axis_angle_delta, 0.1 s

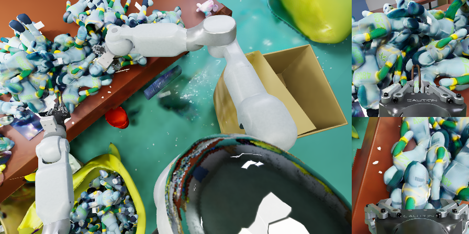R 728 -112 427, 56 19 -81, 79 17 59, 101. L 720 170 405, 81 -35 -47, -49 -84 -22, 16. Camera 99 20 1233, 20 -21 -96, -71 -70 0

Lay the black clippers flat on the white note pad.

right position: 0.5 -0.2 -0.8; rotation: -0.33 0.51 -0.79 0.5; gripper: 10.1
left position: 0.7 3.1 -1.5; rotation: -0.39 0.24 0.89 13.4; gripper: 0.2
